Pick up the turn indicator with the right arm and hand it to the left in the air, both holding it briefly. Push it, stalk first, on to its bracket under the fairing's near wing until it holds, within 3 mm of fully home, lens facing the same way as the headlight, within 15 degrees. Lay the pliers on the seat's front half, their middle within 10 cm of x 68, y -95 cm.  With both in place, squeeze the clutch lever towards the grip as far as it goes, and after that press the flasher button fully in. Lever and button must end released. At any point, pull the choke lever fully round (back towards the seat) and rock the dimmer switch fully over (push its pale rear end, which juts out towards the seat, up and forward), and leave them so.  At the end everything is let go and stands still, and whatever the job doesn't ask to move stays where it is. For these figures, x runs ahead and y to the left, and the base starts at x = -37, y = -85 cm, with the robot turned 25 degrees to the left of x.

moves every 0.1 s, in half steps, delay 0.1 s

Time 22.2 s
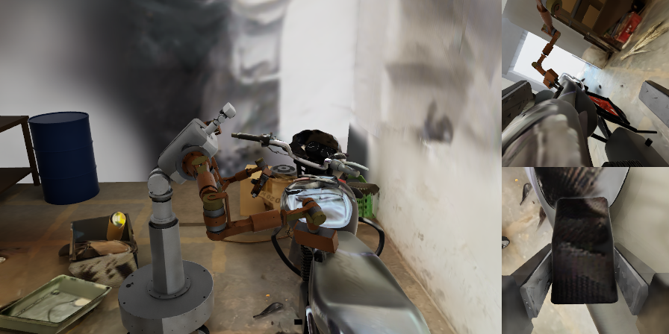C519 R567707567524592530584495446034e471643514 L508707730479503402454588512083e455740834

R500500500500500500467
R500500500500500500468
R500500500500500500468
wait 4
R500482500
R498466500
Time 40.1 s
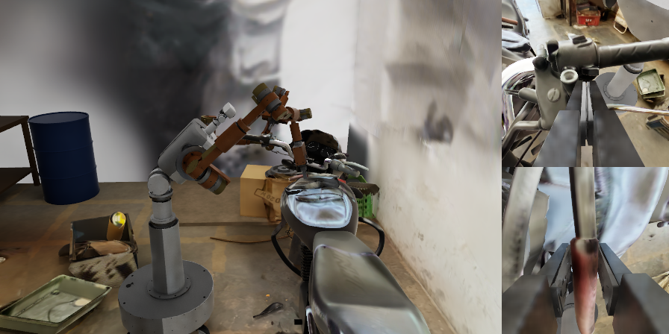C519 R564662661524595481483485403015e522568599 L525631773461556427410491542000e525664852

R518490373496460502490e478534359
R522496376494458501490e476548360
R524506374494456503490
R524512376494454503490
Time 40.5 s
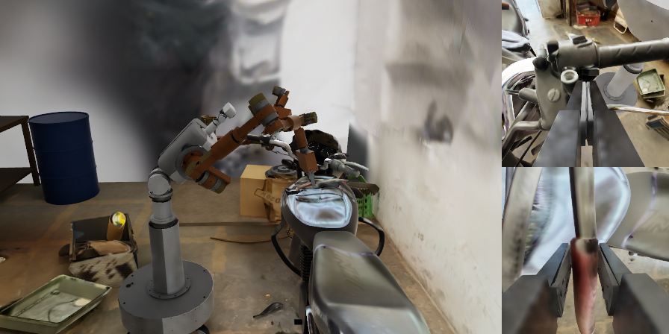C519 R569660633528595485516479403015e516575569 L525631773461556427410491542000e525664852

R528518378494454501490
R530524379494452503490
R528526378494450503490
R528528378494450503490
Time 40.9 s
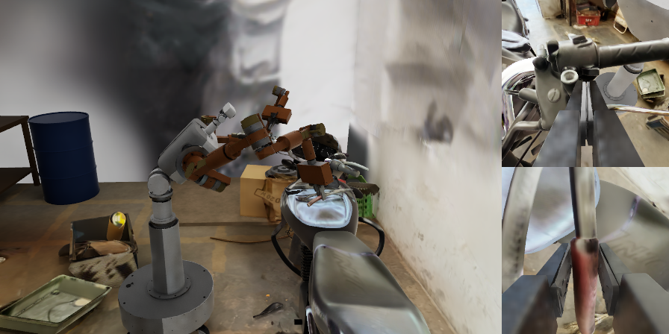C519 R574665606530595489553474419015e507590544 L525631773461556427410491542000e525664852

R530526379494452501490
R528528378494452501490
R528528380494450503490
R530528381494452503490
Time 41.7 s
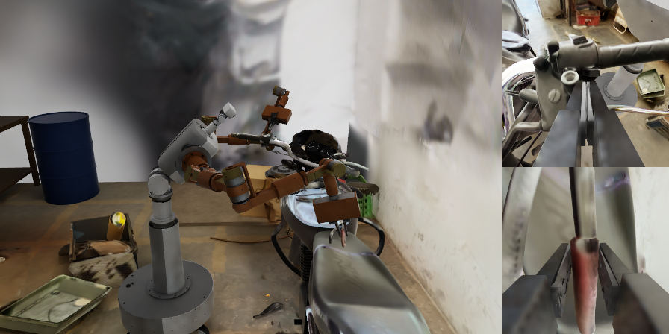C519 R586680558530595502594471481015e491623520 L525631772460556427410491542000e526664852

R512584479496474502490
R509582489496478502490e504520498
R505568492498484502490
R503556494500492502490
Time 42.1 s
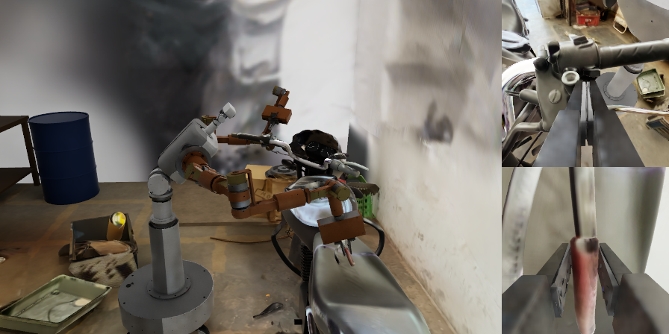C519 R589697554528596504596472501015e491627519 L525631772460556427410491542000e526664852

R502540498
R500528500
R500518500
R498512500
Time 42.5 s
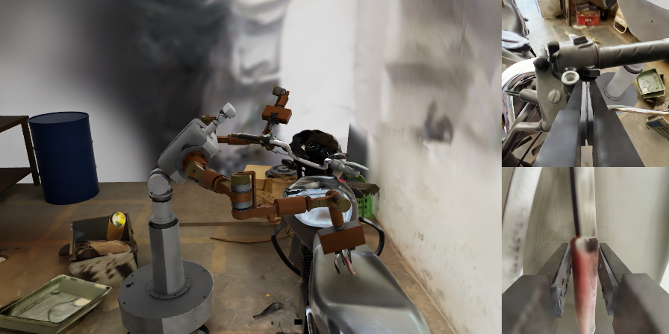C519 R590704553527596505596472503015e491628520 L525631772460556427410491542000e526664852

R500504500
hold
hold
hold
R500500500500498500514 L505500492496498504500
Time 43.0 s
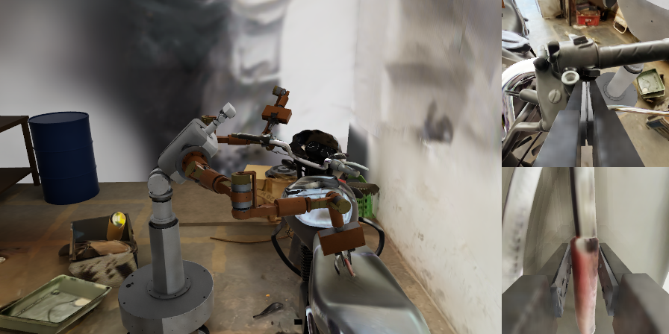C519 R590705553527596505596472503015e492628520 L525631772460556427410491542000e525664852

R500500500500500500512 L510498483489496509500
L517498470480494516500
L523500458474492521500
R496490500 L515506459482494516500
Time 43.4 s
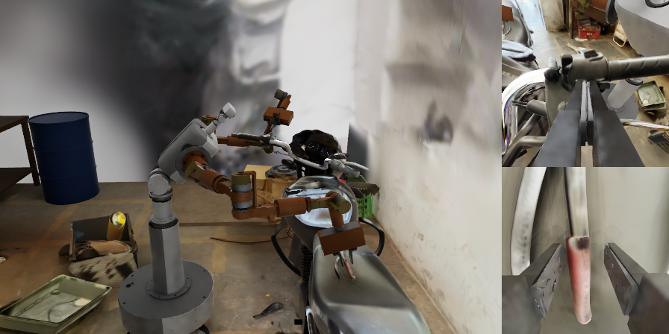C519 R590705554528596505596472503027e491628520 L528630767459544420409488540000e524669851

R492478499 L504508464491496507500
R486452500 L497506470
R479432504 L493504475
R474424531506498501500 L494500477
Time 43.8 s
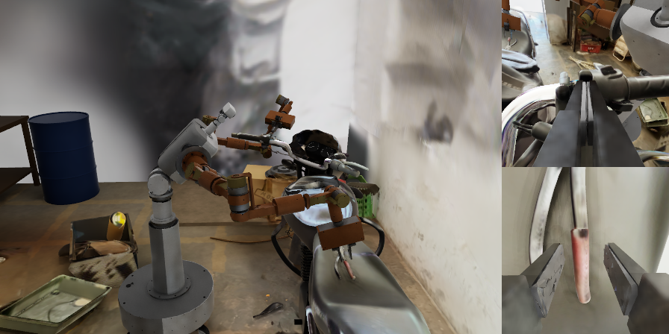C519 R587698553527596505596473503027e490630519 L529631761459535416409486538000e523676848

R468422555512496503500 L494496477
R464426572515496506500 L494496479
R460428586517496506500 L494496481
R460432588515494506500 L496496481
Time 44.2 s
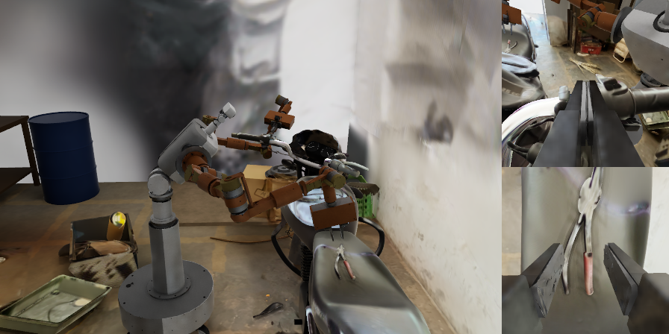C519 R580682566524596515597476502027e490629519 L528629756460535415409486538000e524676845

R460434584515494508500 L496500483e504502478
R468446567513496506500 L495502487e504504482
R476458552510498503500 L497502490
R484472534506498503500 L498502496
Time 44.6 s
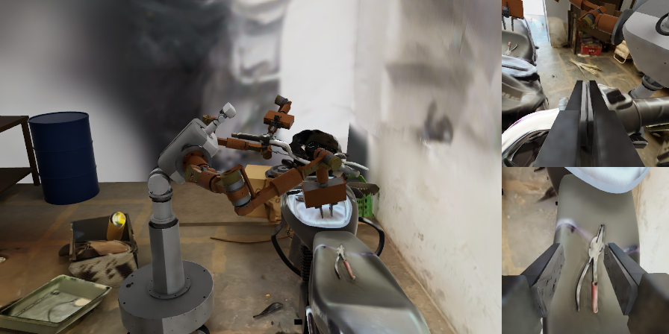C519 R573669583519595526598480503027e492624521 L527628753460534415408486538000e524676842

R490486521
R497492510
hold
hold
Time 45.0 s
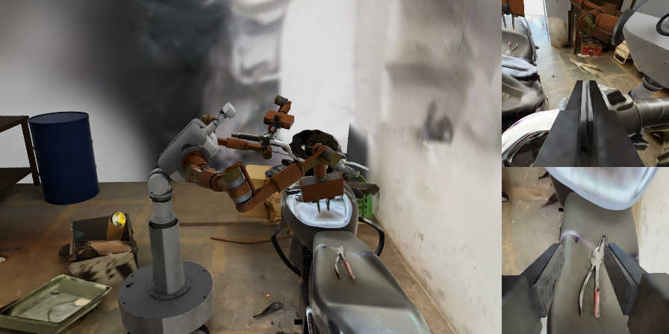C519 R571666587518594528598480504027e493622521 L527628753460534415408486538000e524676842

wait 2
R495498511504500500500 L500498502
R489496523506500503500 L502492504
R480488550509498505500 L501488510
R471484575513496506500 L500484518504502500500
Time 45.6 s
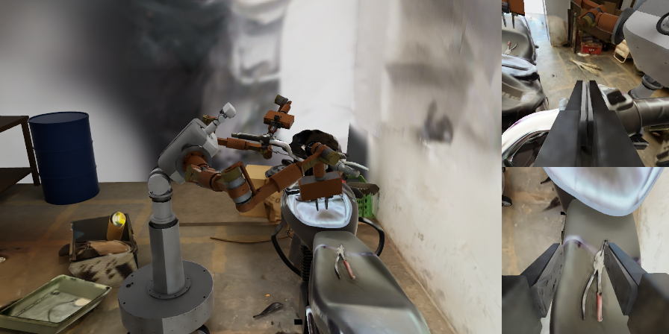C519 R569665591516594531598482503027e493622522 L527628753459535416409486538000e525675843

R463478596515494506494 L490494549512502497500
R458476610519494508494 L479506576521502494500
R455474614521494508495 L469520585527502493500
R455474616519494510500 L462526588529504493500
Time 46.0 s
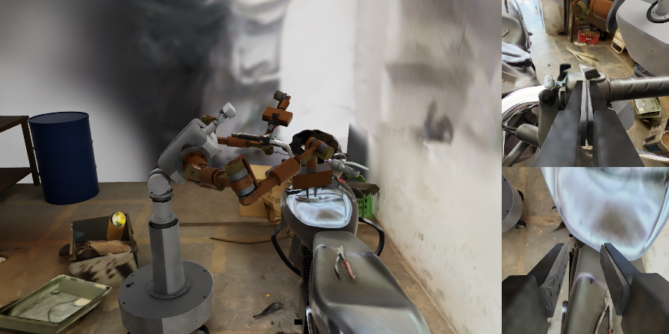C519 R561660612510589544599486504021e495617524 L524629764458546422409483538000e525669848

R455476616519494510500 L456534592533506494500
R455476614521494508500 L450542591537506492500
R455474614521494508494 L452546573531506493500e491494527
R455474616519494508494 L455550557525506495500e490510521
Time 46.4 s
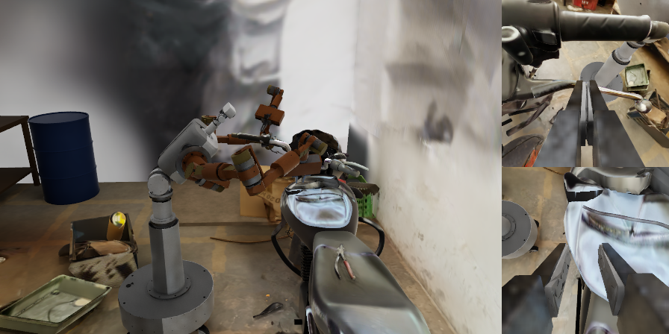C519 R551654638503581558599492507017e501610529 L514637784458566438410478537000e523665858

R457476616519494508495 L464558530514504498500
R455476614519494508500 L473564507506500499500
R455476614519494508500 L475552491
R455476616519494510500 L476540483
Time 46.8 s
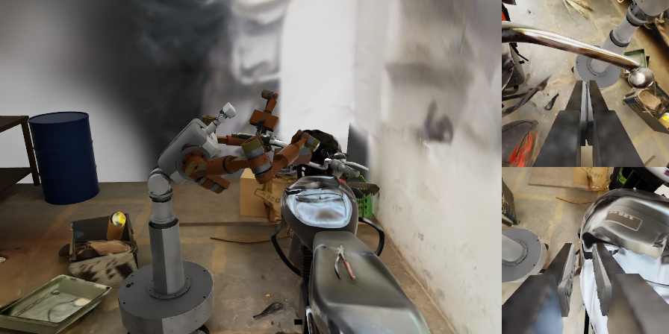C519 R542648664495571570599497510011e509604537 L506649789458573446410476537000e520670861

R455476616519494510500 L476516477
R455476614521494508500e556490559 L477494473
R457478612519494508495e558496561 L479486470
R458480610517494508495 L479488470
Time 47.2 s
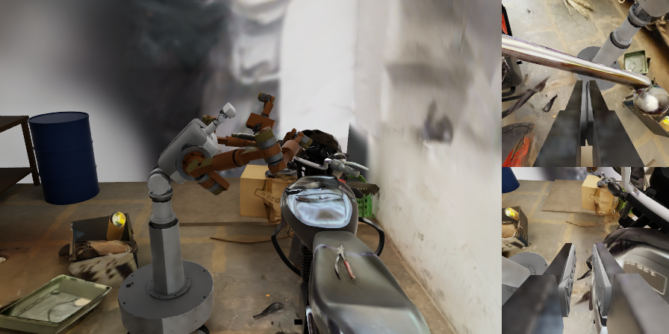C519 R532642689488559580599501514008e520599550 L501651785459573445410476536000e520672860

R460484606517494508496 L482486466
R462488602517496508500 L484484464e518488466
R467492597515496508500 L486486468e516490466
R467494595515494508500e555520581 L487488470
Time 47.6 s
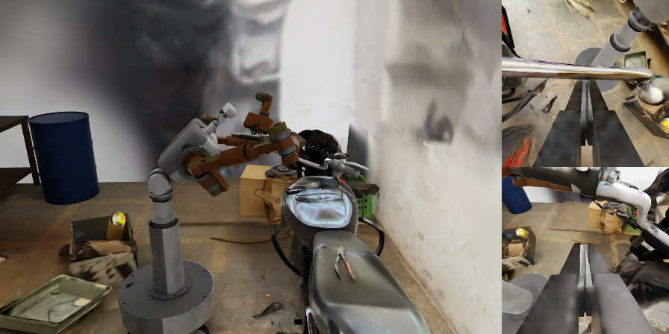C519 R524638712482547587598505518000e532598566 L498649778459574446410476535000e522670855

R469496591513496506500e551526578 L491488475
R472496585511496505500 L494490479
R478498570509496505500 L496494485
R481500556508498503500 L497494490
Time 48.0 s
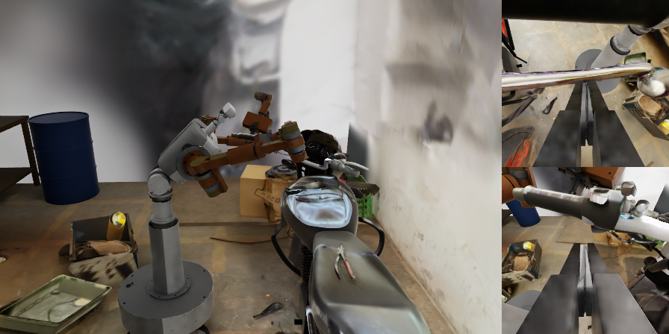C519 R517637731476537590597508522000e542602582 L497648774460574446409476535000e524668852

R488498535506498503500 L497494492
R491498521 L497496494
R497500510 L497496494
L497496494
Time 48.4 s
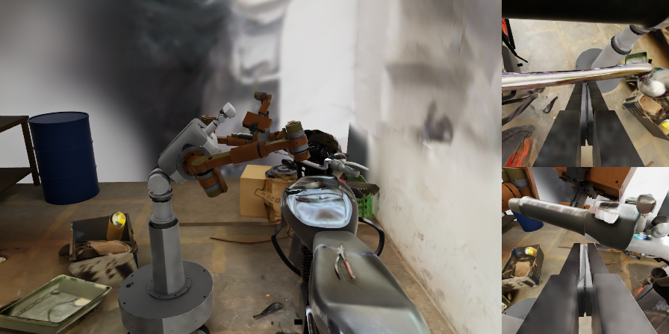C519 R515636739474533591597508524000e546604590 L497648774460574446409476535000e524668852

L499496494
L498496496
L497496496
L497494494
L499496494
L497496494
L500498504
L504504515
L509510527
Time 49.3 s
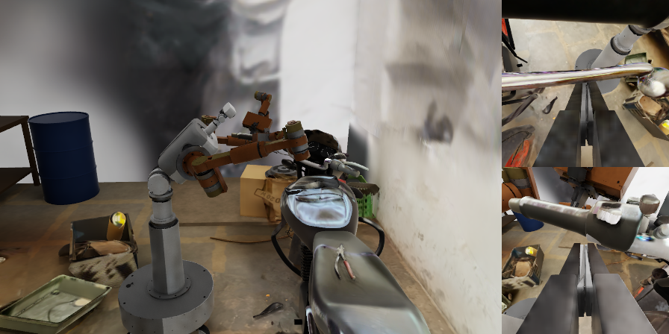C519 R515636739474533591597508524000e546604590 L497648775460574446409476535000e523668853

L513514540
L521516543
L527518543
L528508537
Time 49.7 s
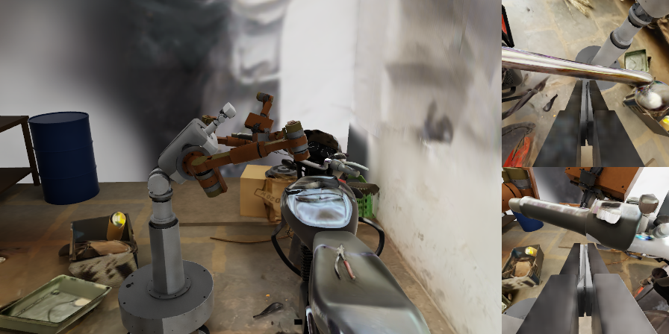C519 R515636739474533591597508524000e545604590 L500651783459574446410477536000e521672858

L528498533
L526468517
L522440501
L529442479490500499500
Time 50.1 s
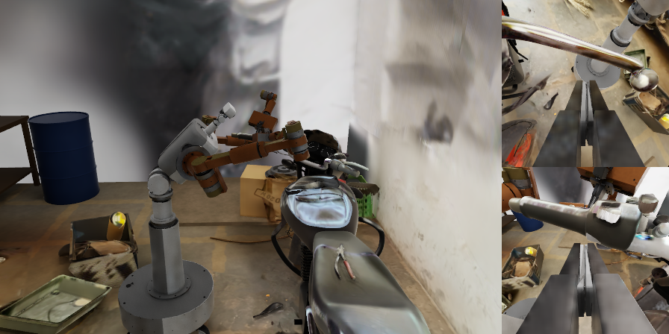C519 R515636739475533591597508524000e545604590 L506647788459573445410476536000e520671860

L534454464482502498500e521490458
L543472445474502497500e514520449
L551486427466502496500
L540496434470500499500
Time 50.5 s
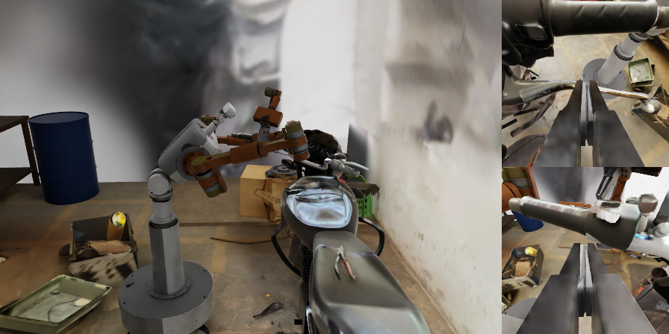C519 R515636739475533591597508524000e545604590 L514638779460564435410485541000e524668852

L524500444478500499500
L508504461490500499500
L495508473
L494508479
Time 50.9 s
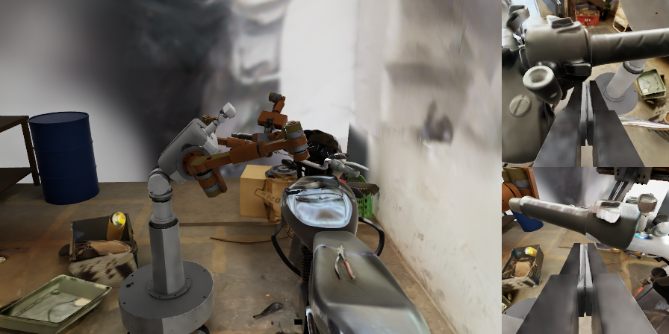C519 R515636738475533591597508524000e545604589 L519638769460555427410491542000e524675845

L496504485
L497502490
L499502492
L499500494
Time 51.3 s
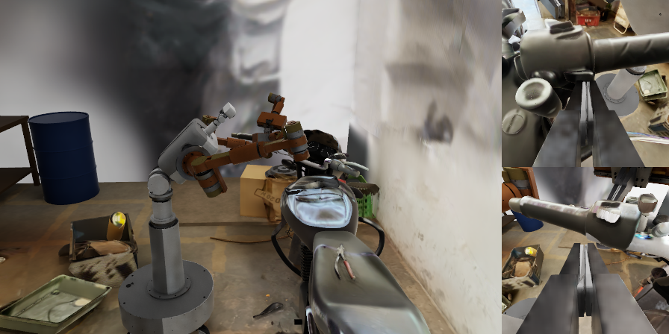C519 R515636739475533591597508524000e545604590 L518639766460555427410491542000e524675844

hold
hold
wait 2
R504502504 L503498506
R505506509 L504494515
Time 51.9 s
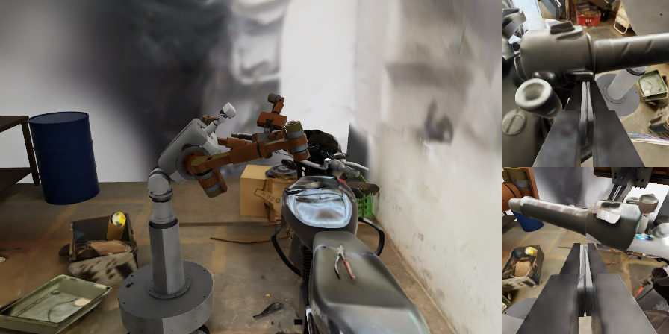C519 R515636739475533591597509524000e545604590 L518639766461555426410491542000e524675844

R510512519500502500500 L509484527
R513516530 L514476536
R511510529500502500500 L518468538500500500514
R509506525 L520460540500500500506
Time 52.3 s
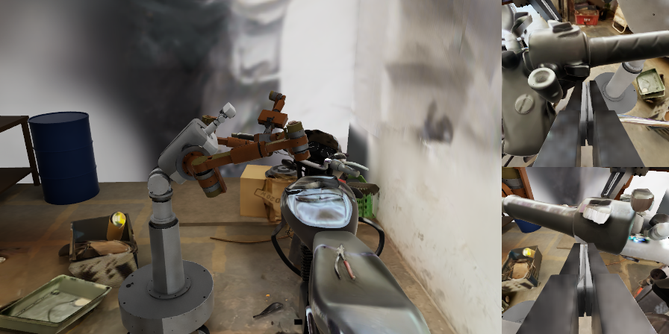C519 R517639743476533591597509523000e546605594 L520636771460556427410491543004e525672846

R506500517 L516466534500500500507
R505494511 L513474528500500500511
R503488506 L511482523500500500521
R502484504 L510486519498500500518
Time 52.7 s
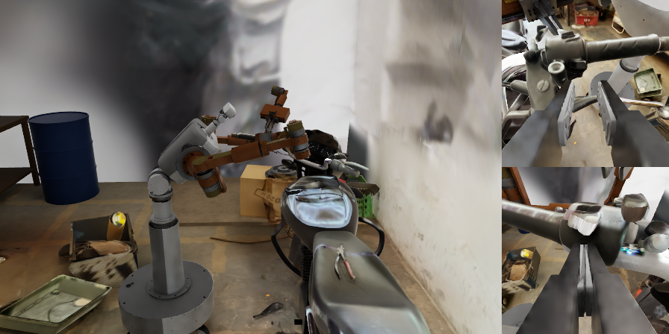C519 R519638747476533591597509522000e547605597 L523630778460556427410490542023e526666849

R502484504 L510486519498500500521
R503484506 L510486521500500500518
R502488504 L508488517500500500517
R502492502 L508488515500500500513
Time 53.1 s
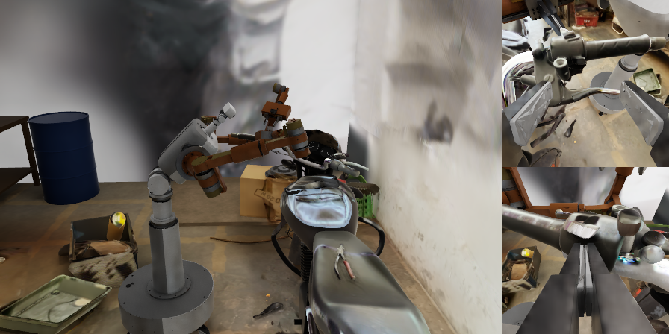C519 R519636747476534591597509522000e547603598 L525627782460555427410490543057e526664850

R502494502 L507492511500500498507
R500496502 L503496506500500498505
R500496502
R502496500
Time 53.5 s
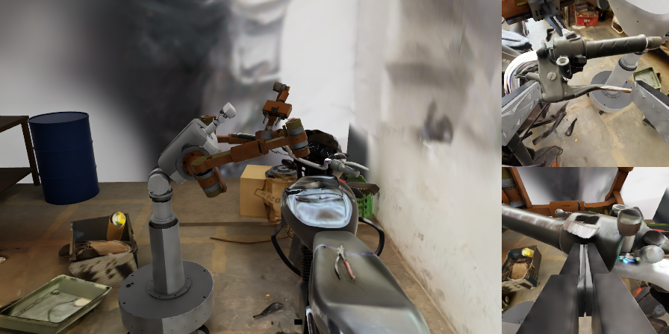C519 R519636747476535591597509522000e546603598 L526625784460555427410491543069e526662851

R502496500
R500496500
hold
R501498494
R499500488
R497504475500500500514
R494506467500500500508
R494504463500502500514
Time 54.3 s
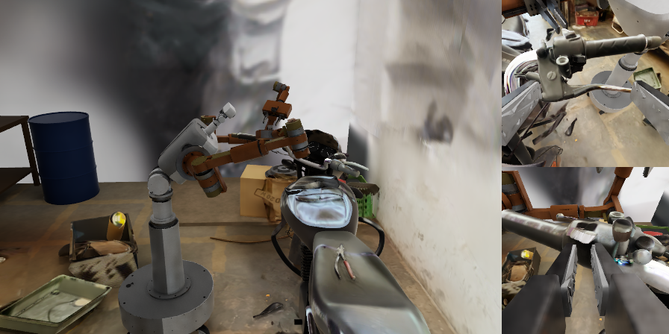C519 R519634745477533592597509522009e546603595 L526625784460555427410491543069e526662851

R494510461500500500515
R494508463500500500520
R494510463498500500516
R494510465498500500518
